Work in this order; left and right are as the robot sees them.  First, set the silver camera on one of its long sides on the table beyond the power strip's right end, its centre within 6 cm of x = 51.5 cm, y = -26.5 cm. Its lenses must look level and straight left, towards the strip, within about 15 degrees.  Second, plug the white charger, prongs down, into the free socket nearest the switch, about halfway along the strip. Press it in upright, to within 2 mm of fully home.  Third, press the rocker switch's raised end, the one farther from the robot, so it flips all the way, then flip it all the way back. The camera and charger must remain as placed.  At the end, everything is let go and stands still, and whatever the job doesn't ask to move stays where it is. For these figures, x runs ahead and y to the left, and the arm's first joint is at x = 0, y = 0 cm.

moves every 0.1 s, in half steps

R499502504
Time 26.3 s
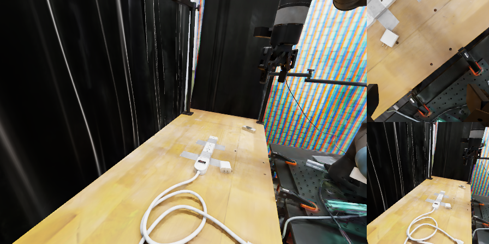C524 R573520379500600501589499545085

R497510518500494500500
R493520540500490500500
R490532562498482499500
R490546578498478499500
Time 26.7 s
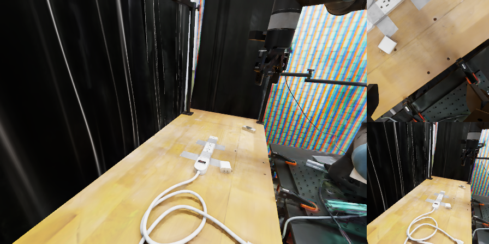C524 R572523387500600502586499551085

R494556592499474498500
R499566604499472498500
R506574614499468498500
R515582619496466499500
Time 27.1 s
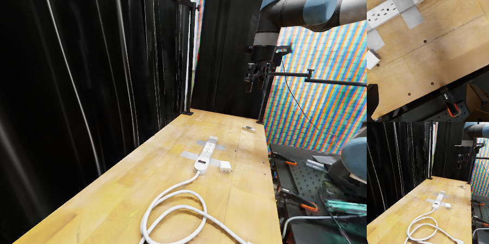C524 R571534406500600502575499566085

R525586620496464499500
R535588616496464499500
R543590610498464499500
R549590602498466499500
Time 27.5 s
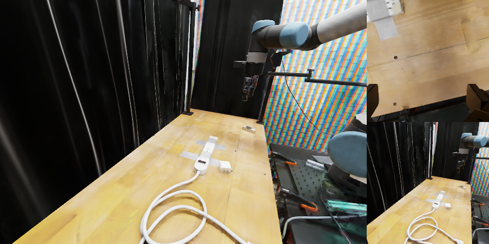C524 R577548428500600501558499581085

R553586590498468499500
R552580578496472499500
R550572565496476499500
R544560550498480499500
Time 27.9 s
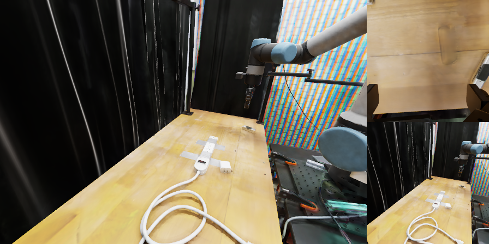C524 R586561442500600501543499590085

R536548533498484499500
R522532517498490499500
R512520503
R503510497
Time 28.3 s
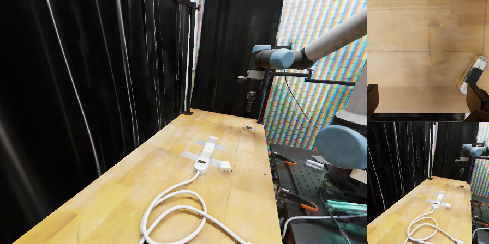C524 R590565447500600501538499593085

R502508494
R502508494
R502506494
R502506494
R501504496
R501504496
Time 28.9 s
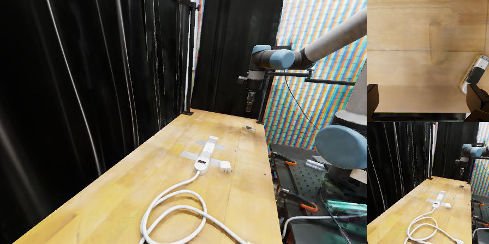C524 R590566446500600501538499593085

hold
hold
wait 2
R509518517500508500500
R532564555500528500500
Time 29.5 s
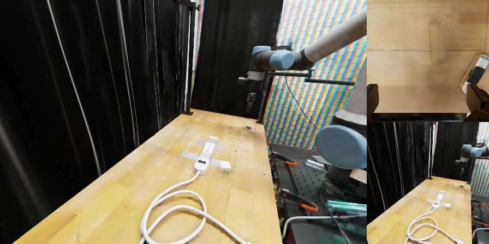C524 R591568448500600500541500591085

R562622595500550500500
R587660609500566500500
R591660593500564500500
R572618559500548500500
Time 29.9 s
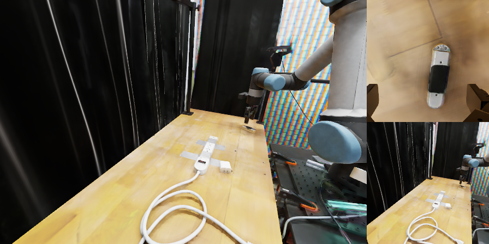C524 R605594465500600500571500571085

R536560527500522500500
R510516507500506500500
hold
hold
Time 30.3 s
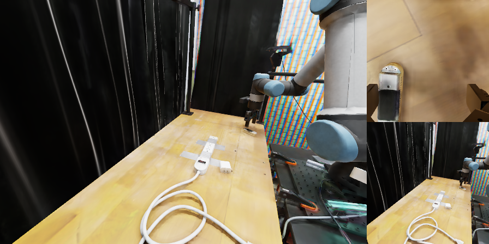C524 R608599467501600500575500566085

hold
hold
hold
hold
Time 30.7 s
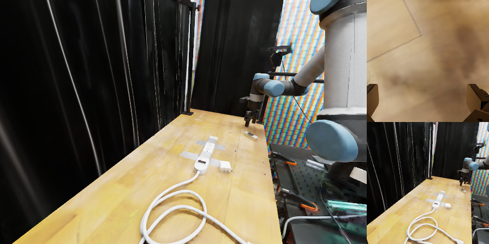C524 R608599467501600500575500566085

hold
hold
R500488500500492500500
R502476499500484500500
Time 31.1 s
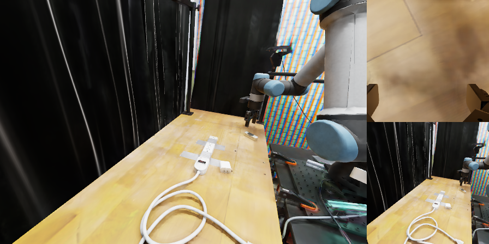C524 R608598467501600500574500567085

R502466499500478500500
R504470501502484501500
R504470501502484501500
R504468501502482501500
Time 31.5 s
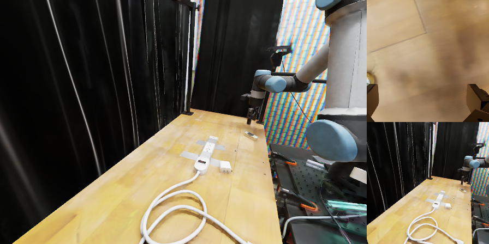C524 R608594466500600500567500575085

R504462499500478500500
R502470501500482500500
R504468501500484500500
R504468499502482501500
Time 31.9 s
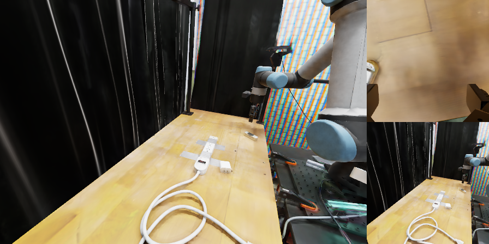C524 R609588466500600499556500583085

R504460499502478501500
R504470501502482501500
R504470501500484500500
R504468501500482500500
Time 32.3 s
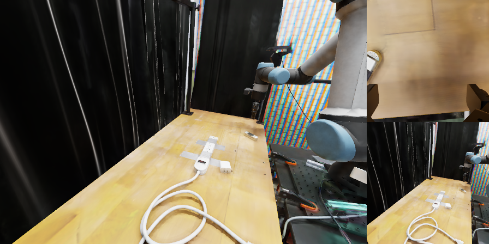C524 R609584466500600500548500588085

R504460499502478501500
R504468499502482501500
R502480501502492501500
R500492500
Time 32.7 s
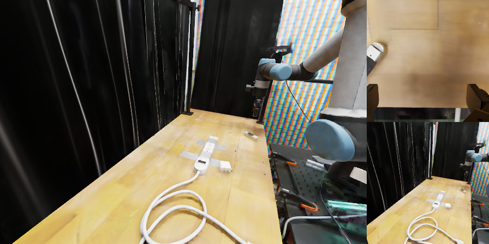C524 R610579466500600500538500592085

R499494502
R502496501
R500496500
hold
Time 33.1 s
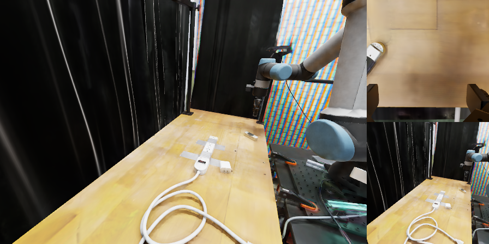C524 R610579466500600500538500592085

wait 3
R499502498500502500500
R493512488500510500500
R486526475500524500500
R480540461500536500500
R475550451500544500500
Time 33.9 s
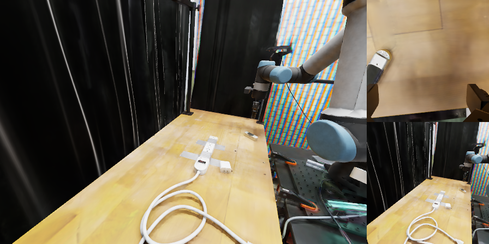C524 R607583461500600501552499585085

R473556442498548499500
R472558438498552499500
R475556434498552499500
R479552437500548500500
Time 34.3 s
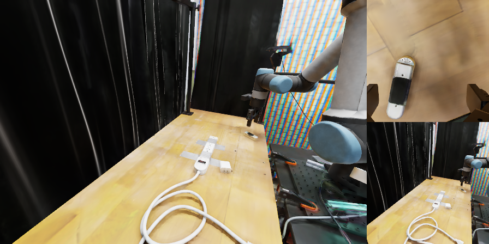C524 R603592451500600501576500565085

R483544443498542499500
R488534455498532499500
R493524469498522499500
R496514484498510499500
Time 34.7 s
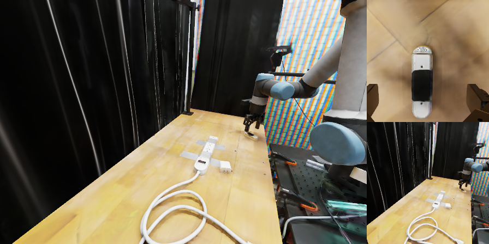C524 R601597444500600501587500549085

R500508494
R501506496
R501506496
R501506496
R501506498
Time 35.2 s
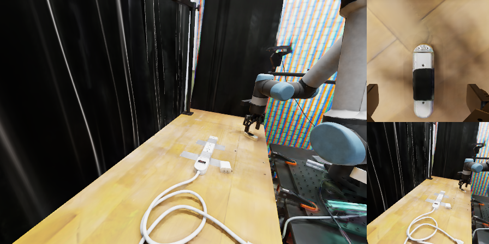C524 R600597443500600500587500549085

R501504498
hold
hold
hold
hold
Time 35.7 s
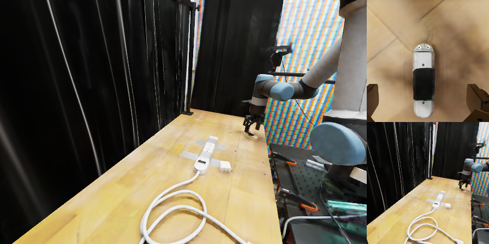C524 R601598443500600500587500549085

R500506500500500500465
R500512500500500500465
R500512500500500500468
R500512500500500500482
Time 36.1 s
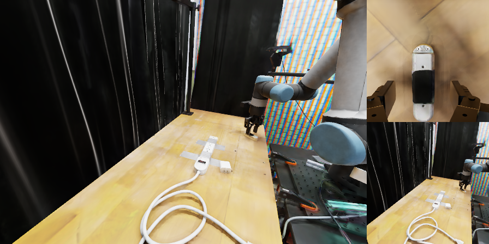C524 R601599443500600500587500549052

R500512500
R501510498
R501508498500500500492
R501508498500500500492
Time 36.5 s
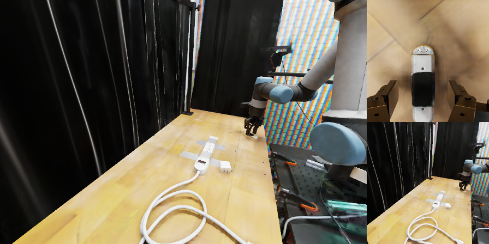C524 R601601443500600500587500549045

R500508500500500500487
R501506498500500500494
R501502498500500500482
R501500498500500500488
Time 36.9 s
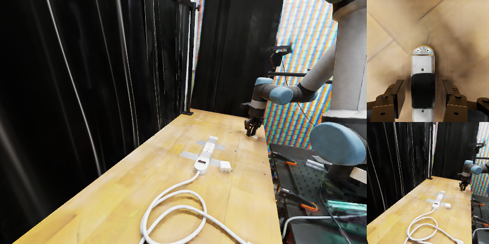C524 R601602443500600500587500549030

R500500500500500500487
hold
hold
hold
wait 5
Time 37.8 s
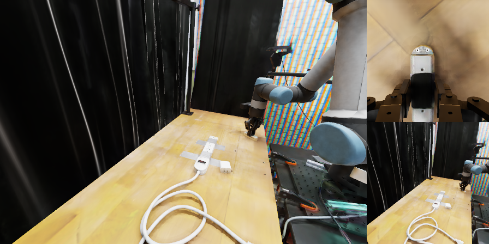C524 R601602443500600500587500549023

R500496500500500500476
R500492500500500500476
R500480500500500500478
R499470502500500500478
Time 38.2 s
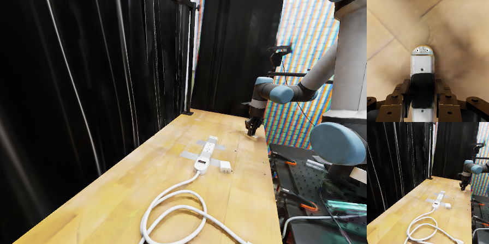C524 R601600443500600499587500549022

R499474504500500500478
R499486504
R499496504
R499496504
R499496504
R499496504
R499498504
R499498504
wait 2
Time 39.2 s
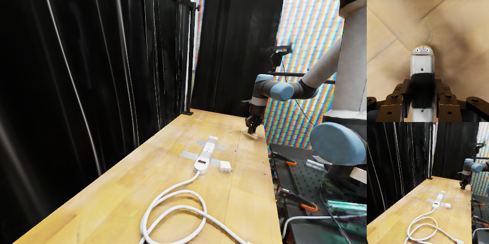C524 R600598443500600500587500549022

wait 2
R489500503503494503490
R477500506505490506490
R467500507507486506490
R467502505507486506490
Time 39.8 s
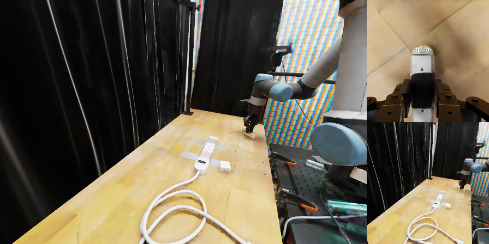C524 R597597445497600503584501554022

R465502504507486506490
R472504502505488506490
R473506500499488504490
R472504502498488501490
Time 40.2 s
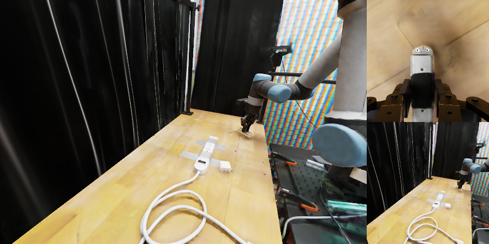C524 R591597446494600505580501560022

R468504503496486501490
R466504503496486499490
R468506503496484499490
R468504503496486499490
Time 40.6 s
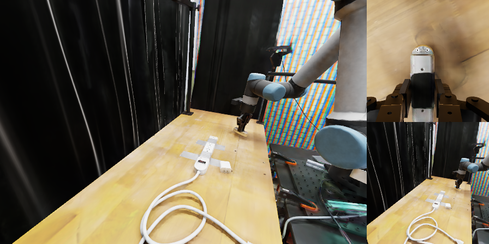C524 R585597447494600503574502567022

R474506503496488501490
R472504502496488499490
R472506502496488499490
R468504503497486497490
